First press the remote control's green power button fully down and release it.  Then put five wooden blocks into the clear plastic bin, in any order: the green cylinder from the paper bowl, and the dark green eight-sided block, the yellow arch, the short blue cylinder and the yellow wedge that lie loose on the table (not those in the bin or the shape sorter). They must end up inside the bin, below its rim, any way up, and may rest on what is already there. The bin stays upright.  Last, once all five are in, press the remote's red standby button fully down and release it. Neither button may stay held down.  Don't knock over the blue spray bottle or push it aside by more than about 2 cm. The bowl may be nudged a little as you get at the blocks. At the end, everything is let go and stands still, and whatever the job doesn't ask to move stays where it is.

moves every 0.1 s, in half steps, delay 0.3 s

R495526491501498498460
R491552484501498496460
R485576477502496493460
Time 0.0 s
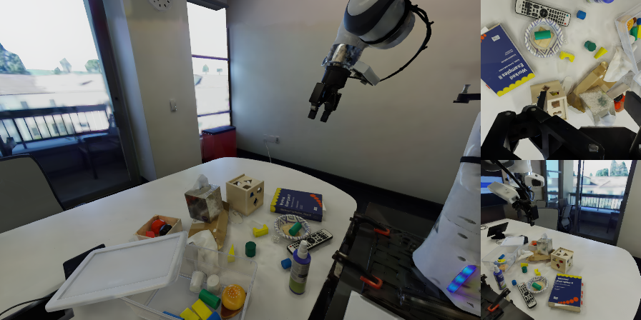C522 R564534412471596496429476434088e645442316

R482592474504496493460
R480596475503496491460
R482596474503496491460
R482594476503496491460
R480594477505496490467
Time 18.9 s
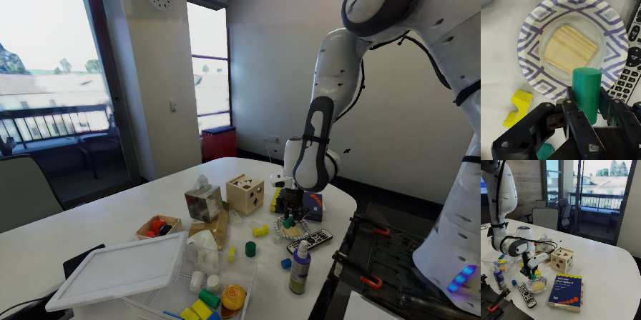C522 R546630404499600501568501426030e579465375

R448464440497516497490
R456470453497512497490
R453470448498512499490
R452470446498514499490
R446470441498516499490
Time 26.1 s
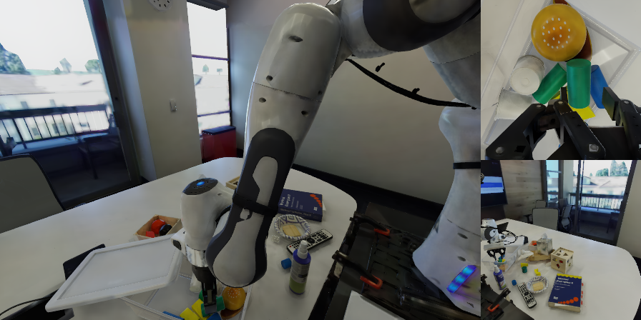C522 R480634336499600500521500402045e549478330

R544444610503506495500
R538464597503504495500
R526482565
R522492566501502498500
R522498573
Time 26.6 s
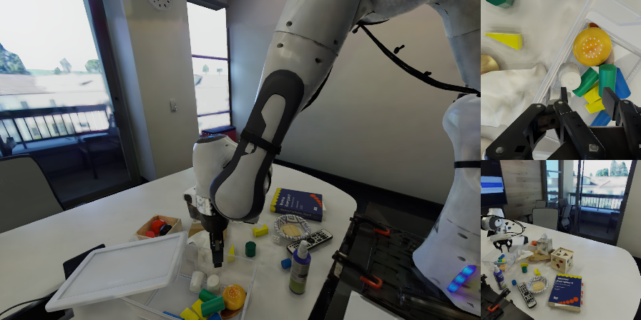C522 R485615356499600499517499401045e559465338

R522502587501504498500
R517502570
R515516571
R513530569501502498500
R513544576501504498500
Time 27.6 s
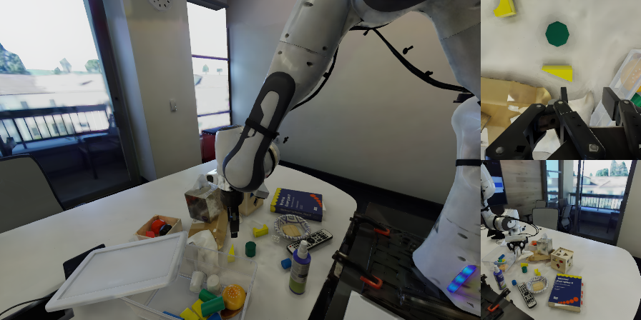C522 R495618381501600499512499401045e562465350

R480556523
R479550519
R477544515
R476540511
R478538511
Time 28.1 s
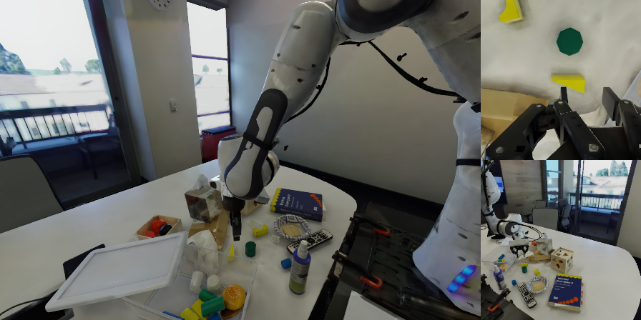C522 R496626384501600499513499401045e558471353

R480538510
R480540510
R480536510
R480532510
R480526508
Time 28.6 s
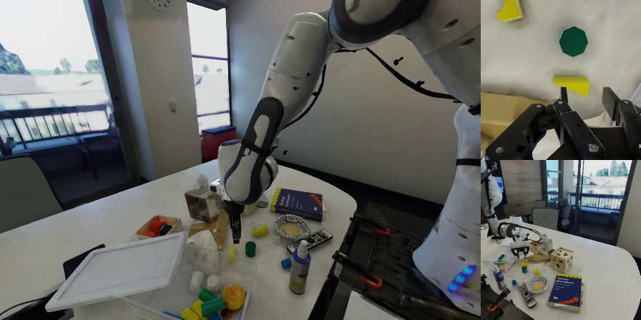C522 R495629385501600499513499401045e557473354

R481522508
R481518508
R481518508
R485518507
R489514505
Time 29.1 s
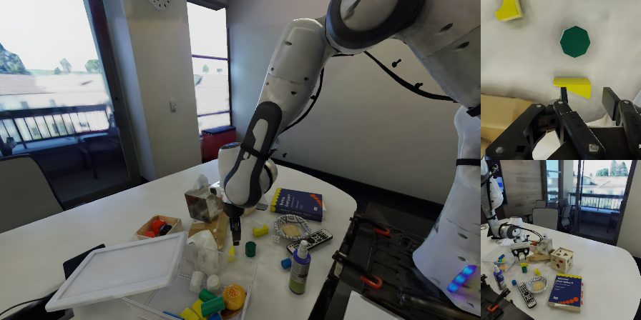C522 R495631385501600499513499401045e555476355

R494508502
hold
hold
R502496499
R502496499
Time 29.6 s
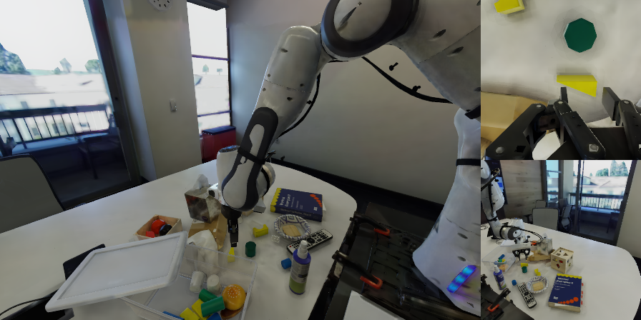C522 R493634386500600500512500401045e554478355

R504496499
R504496499
R504496499
R504496499
R504496499
R504496499
R500514500500500500540
R498534501500500500540
R498552501500500500538
R494564502500500500528
R491564505500500500518
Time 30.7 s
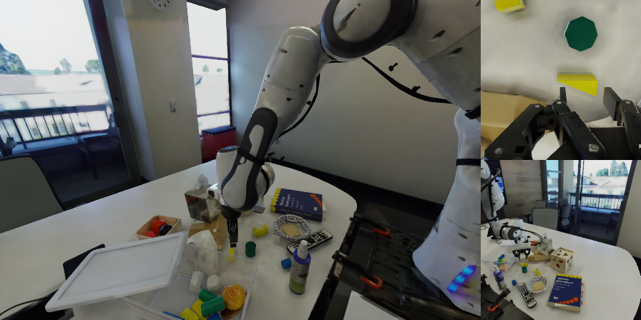C522 R493634386500600500512500401053e554479355

R489560505500500500508
R487550506
R487542506
R487538504
R489530503
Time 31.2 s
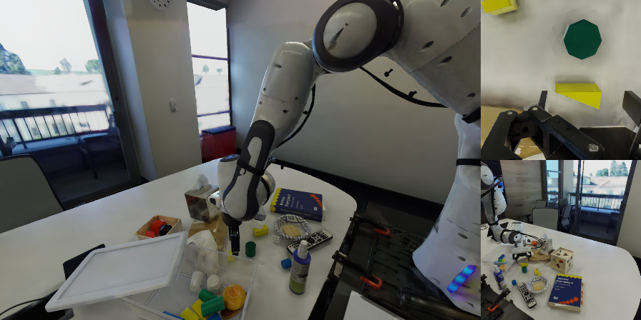C522 R494643386501600500512499401086e551484357

R489530503
R490530503
R491532505
R491528505
R491524505
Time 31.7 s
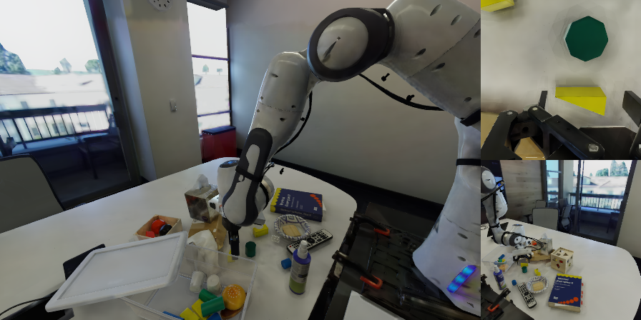C522 R493646386501600500512499401086e550487357

R490518503
R490514503
R492512502
R496510501
R498506501
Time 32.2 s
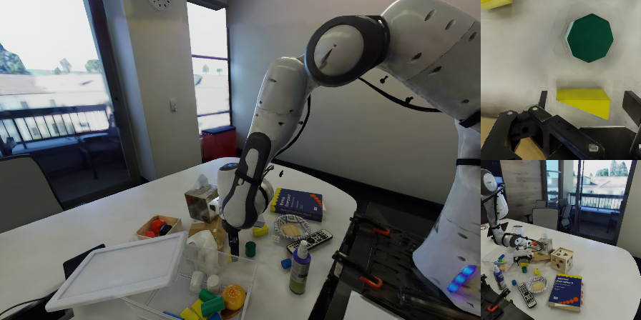C522 R493648386501600500512499401086e549490358

hold
hold
hold
R502496499
R502496499
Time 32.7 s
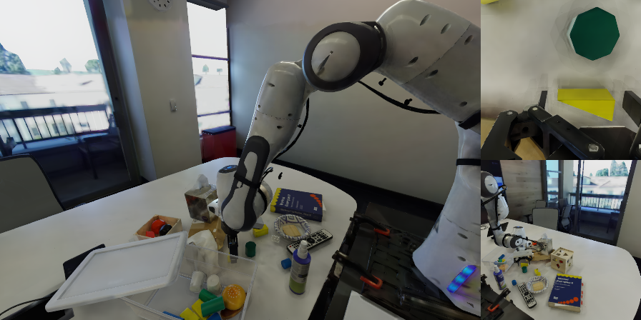C522 R492650386500600500512500401086e549491358

R502496499
R502496499
R502496499
R502496499
R502496499500500500460
R502496499500500500460
R502496499500500500460
R502496499500500500460
R502496499500500500460
R504498499500500500460
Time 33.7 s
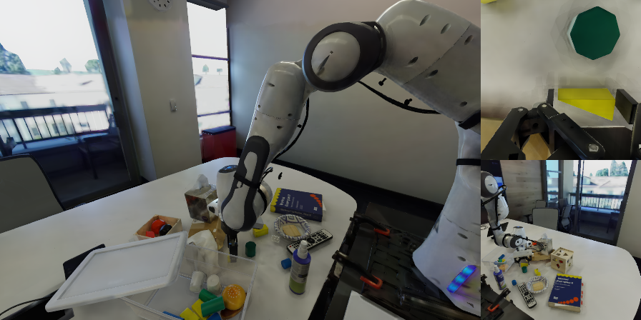C522 R492650386500600500512500401067e549491358

R504498499500500500460
R504498499500500500460
R504498499
R501498498
hold
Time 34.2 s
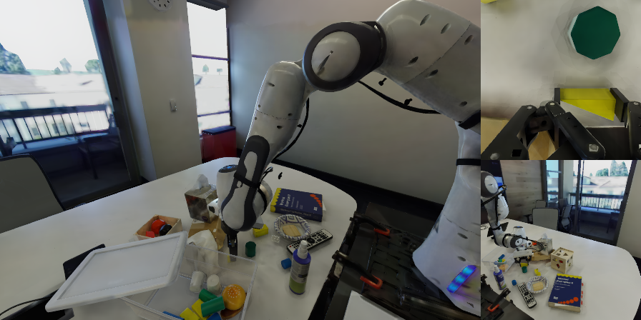C522 R492650387500600500512500401059e549491358

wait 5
R500474500
R500448500
R500418500500518500490
R503400497499534498490
R507392488499546496490
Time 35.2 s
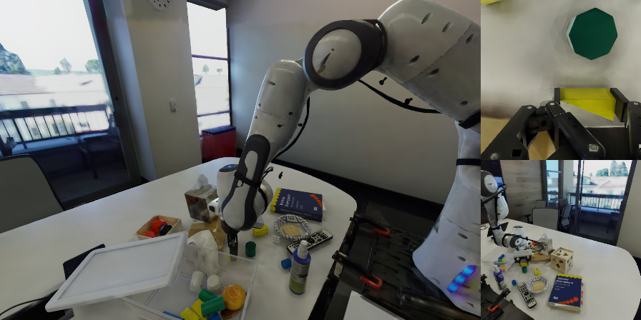C522 R492649386500600500512500401059e549490358

R511390480500552494490
R508394466500556494490
R506400456500556494490
R501408443500558494490
R499416435500558494490
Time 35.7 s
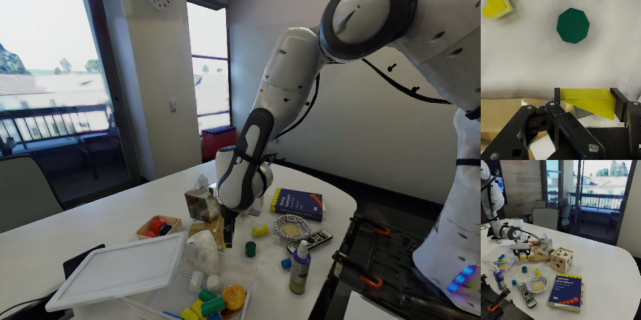C522 R490632386498600500492499400059e554478354

R494428426501558496490
R493440421501558496490
R497460442501542496490
R494472439501542496490
R490480434499546496490
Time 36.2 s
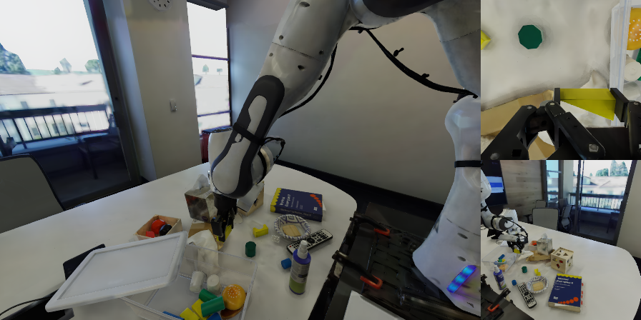C522 R488615373498600500456499410059e559466341

R491488450499538496490
R488498441501540496490
R484506434501546496490
R487506450501538496490
R483524445501540496490
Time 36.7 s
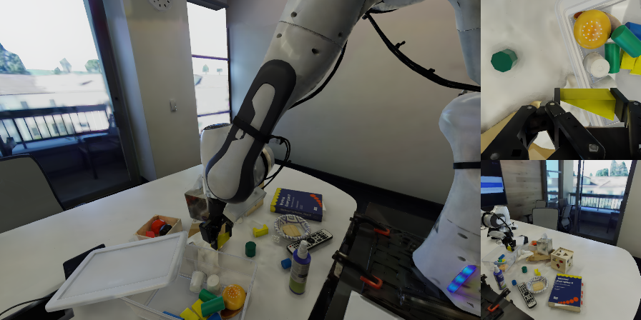C522 R486612361498600500437499423059e560463332

R483542445501546496490
R485540463503536495490
R479558467503538497490
R472572469504544499490
R469562482504536499490
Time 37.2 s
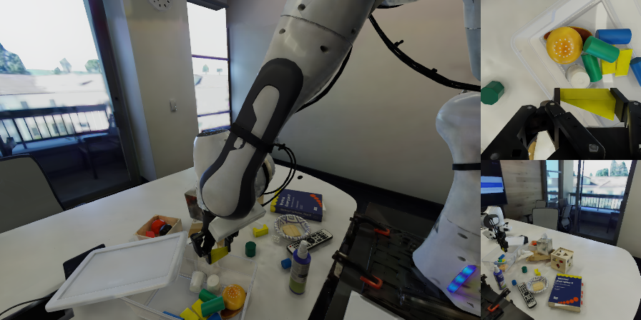C522 R485614350499600498421498439059e559464327

R469574487506538498490
R468576491504538501490
R469574493504536501490
R471570494504532501490
R474564496504528501490
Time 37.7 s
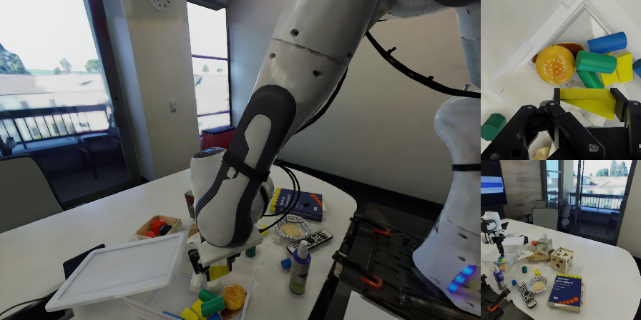C522 R485624344501600498409500460059e554471322

R474556496502524501490
R474548496502520501490
R474540497502516501490
R474536497502512501490
R476534497502508501490
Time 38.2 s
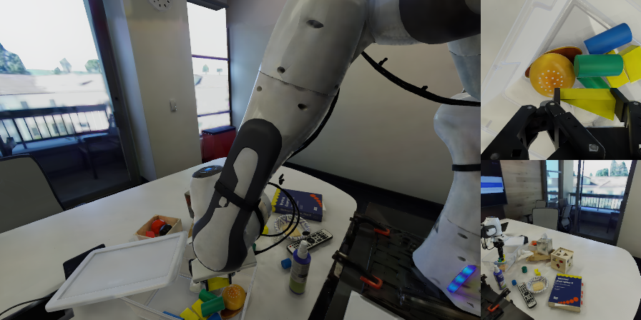C522 R484633344501600499403501474059e550477320

R478534496502506501490
R478536496
R478532496
R478528496
R478522496
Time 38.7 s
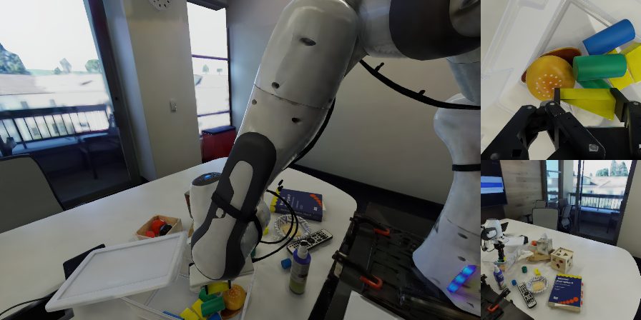C522 R484636344501600500403501477059e548480320

R478518496
R480516496
R480516496
R484516496
R489512499
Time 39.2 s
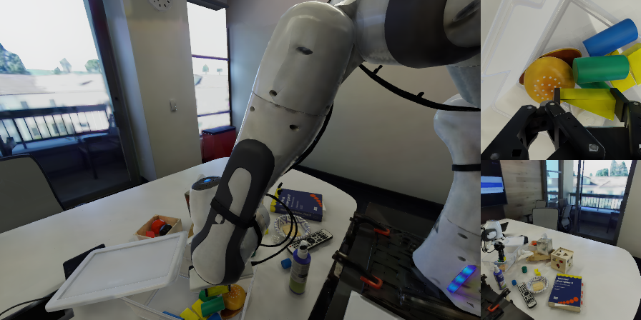C522 R483638344501600500403501477059e547483319

R494508500
hold
hold
R502494499
R504494499
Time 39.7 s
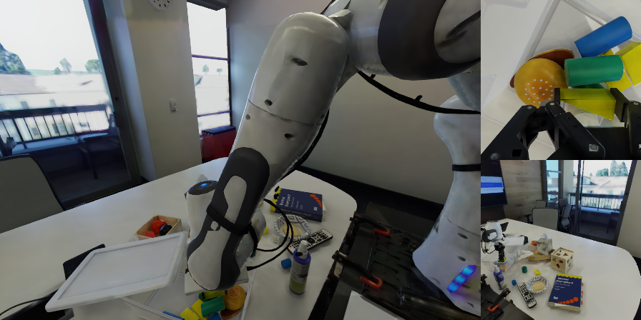C522 R481641343500600500402500479059e546485319

R504494501
R504494501
R504494501
R504494501
R504494501
R504494501
R504494501500500500515
R504494501500500500515
R504494501499500498515
R504496501499500498508
R504470501499494498500
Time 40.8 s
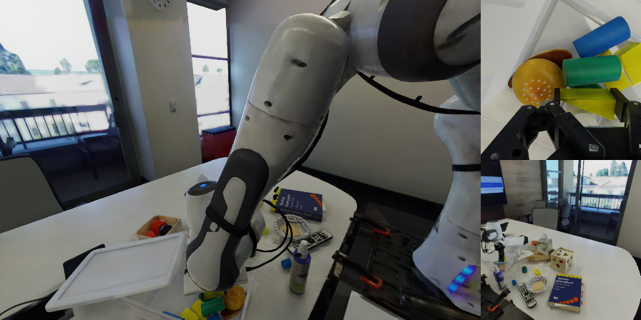C522 R480641343500600500402500479062e546485319

R504446499499490498500
R511412507499474498500
R517386516498458499500
R535380539497448497500
R550384560497442497500
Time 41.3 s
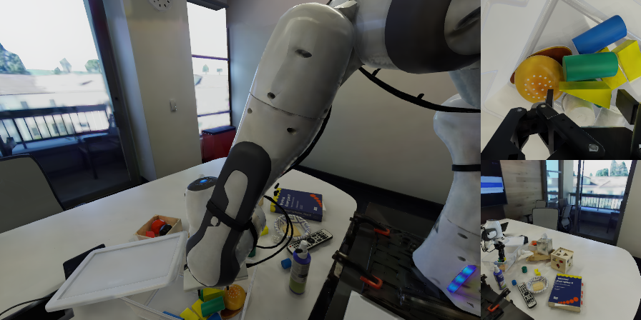C522 R480637344499600501403500477074e548482319

R560408574497446497500
R564430579497450497500
R558452572499456496500
R553468572499456498500
R549478573499454498500
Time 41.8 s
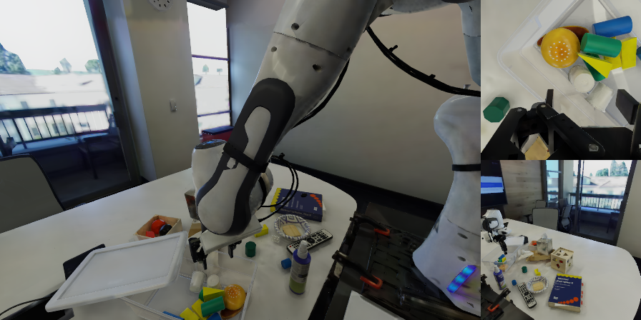C522 R485617352499600501413500451074e557467324

R544484568500456500500
R543494573498456501500
R539500574499456502500
R534506571499458502500
R532520572501458504500
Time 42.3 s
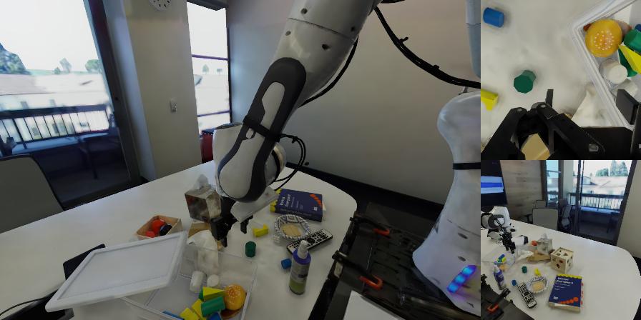C522 R496612366501600500428501431074e563460333

R530532572501456504500
R526538565501458504500
R517550555501460504500
R508558546501464504500
R498562536503468503500
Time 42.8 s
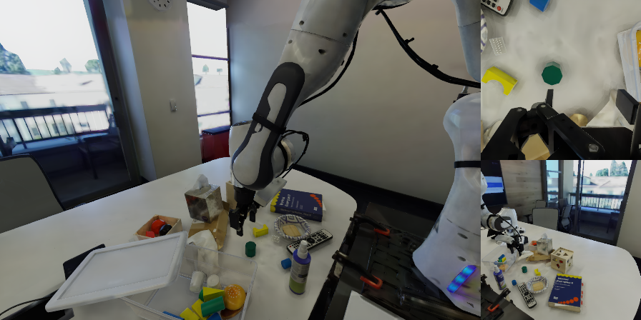C522 R506614379502600499446500416074e565460342

R493560531503472503500
R487550525503478503500
R479544521501480504500
R477538520501482504500
R474536518501484504500
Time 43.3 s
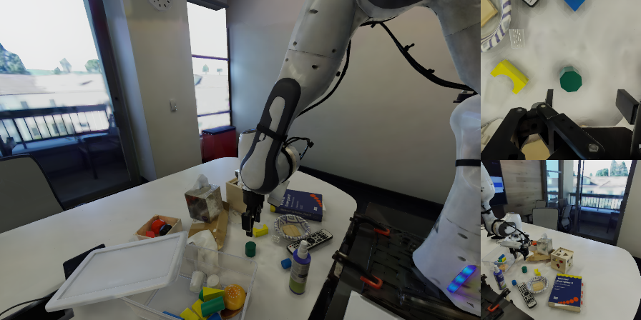C522 R511621385502600499461500408074e564463349

R476538518501484504500
R476538518501486504500
R478538517501486504500
R478534517501488504500
R476528518501490504500
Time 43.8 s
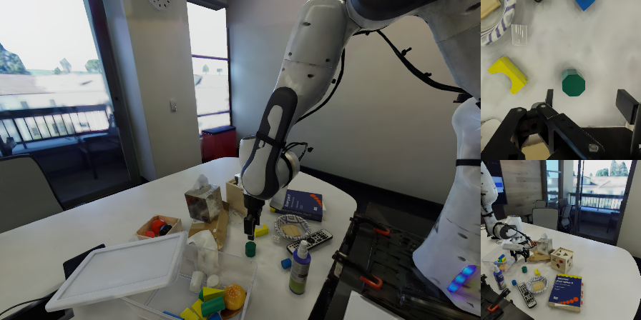C522 R512625386502600499468500405074e562466351

R476524516501492504500
R475520514502492506500
R477518513502492506500
R477518513501494504500
R479518513501494504500
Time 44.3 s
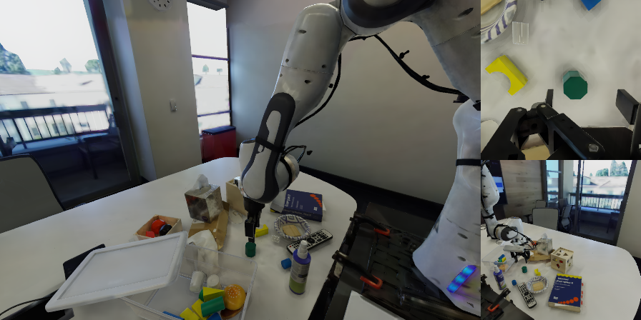C522 R512628387502600500471500404074e560468353

R483516512
R488512510
R494508506
R496502501
hold
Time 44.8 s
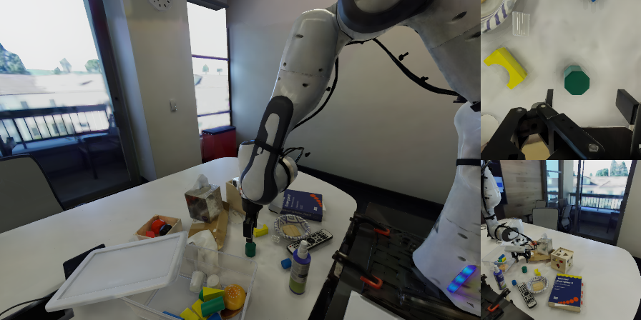C522 R510630388500600500473500404074e560469354

R499496496
R501496498
R502496499
R504496499
R504496499
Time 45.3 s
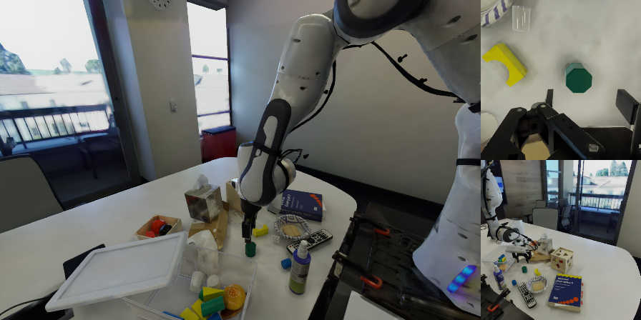C522 R509631389500600500474500403074e559471355

R504496499
R504496499
R504496499
R501516498500506500491
R501534498500512500491
R501552498500516500493
R499564498500516500500
R493564498500516500500
R489560499498512501500
R487550500499510502500
R486542502499508502500
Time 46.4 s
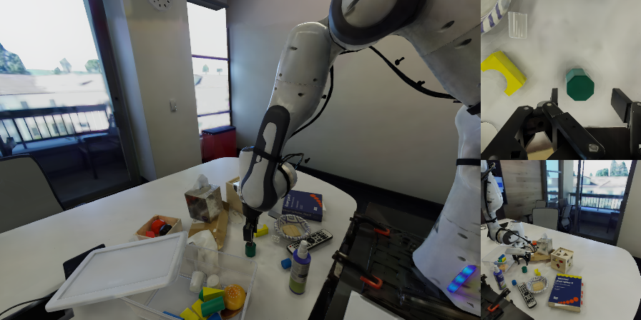C522 R510635388501600500470501405064e557474356

R488538502499508502500
R488530502499508502500
R490528501499508502500
R490530501499508502500
R490532501498508501500
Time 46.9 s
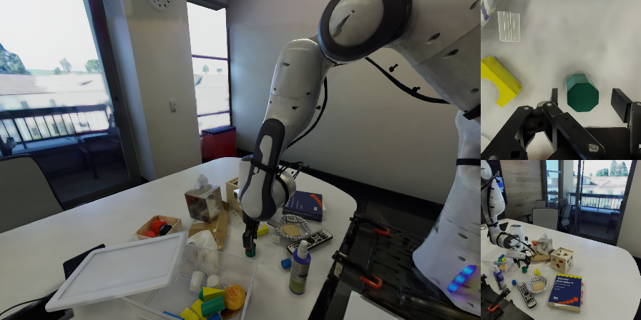C522 R510642388501600501468501405064e554479357

R492528500498506501500
R492522500498506501500
R492518500499506502500
R492514500499506502500
R492514500499506502500
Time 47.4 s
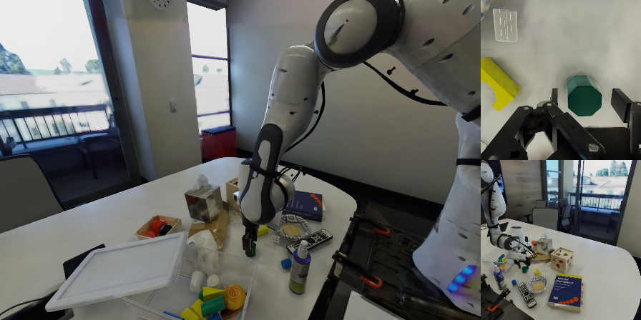C522 R510644388501600501468501405064e553482358

R494514500498506501500
R494512500498506501500
R496510499
R498506499
hold
